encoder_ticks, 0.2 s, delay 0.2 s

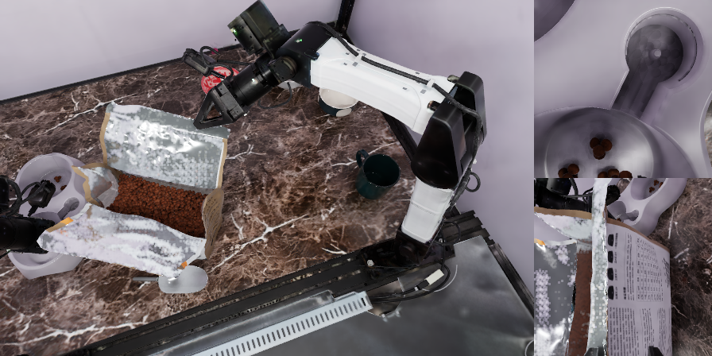R joints 36 105 96 -42 -47 9, 321 -47 260, -4 85 -52, 65 -38 -66, 31. L joints -10 85 47 -37 3 15, 283 342 52, 24 -10 -97, -42 -91 -1, 15. Camera -72 -34 790, 41 -15 -90, -32 -95 1
2452,3237,3141,1574,1509,2146,31,1937,3011,2580,1627,2079,2218,15

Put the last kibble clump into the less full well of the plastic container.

2452,3237,3141,1574,1509,2146,31,1936,3054,2534,1700,2079,2214,13
